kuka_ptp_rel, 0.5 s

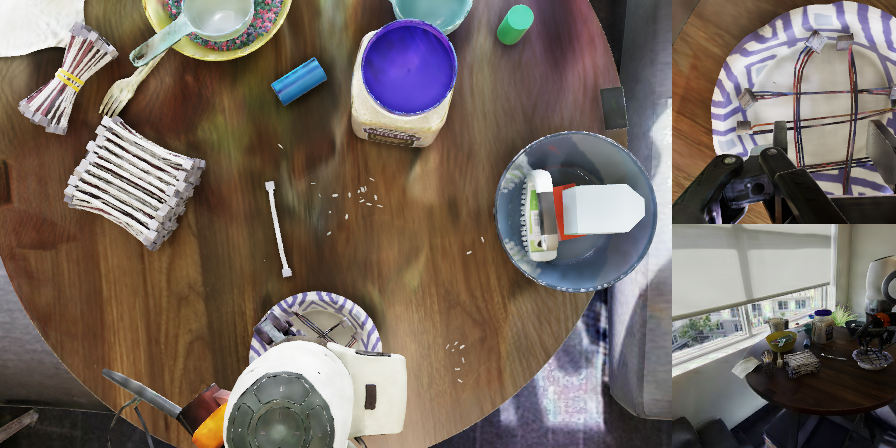R joints -4 -5 2 -129 -2 122 46, 503 -19 55, -1 -1 -100, 72 69 -1, 52. Camera 614 -64 852, 5 3 -100, 0 -100 -3

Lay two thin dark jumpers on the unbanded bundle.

PTP_REL {A1 -0.03, A2 0.51, A3 0.03, A4 -0.48, A5 -0.03, A6 0.99, A7 0.04}
GRIP(50.4)
